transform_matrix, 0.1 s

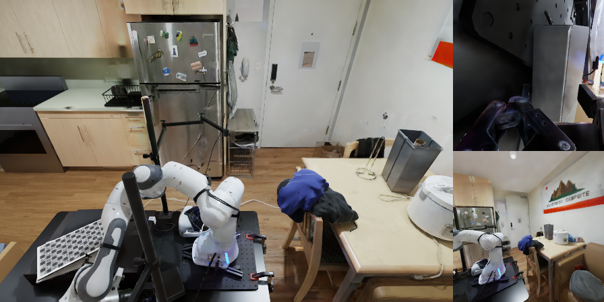R -185 281 4, 39 -77 -51, 20 -47 86, 61. Camera -669 11 1017, 84 -3 -54, -3 -100 0
matrix: 0.898 0.203 0.390 -0.185 0.439 -0.470 -0.766 0.281 0.028 0.859 -0.511 0.004; gripper: 0.061

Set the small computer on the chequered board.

matrix: 0.904 0.209 0.372 -0.183 0.426 -0.470 -0.773 0.267 0.013 0.858 -0.514 0.002
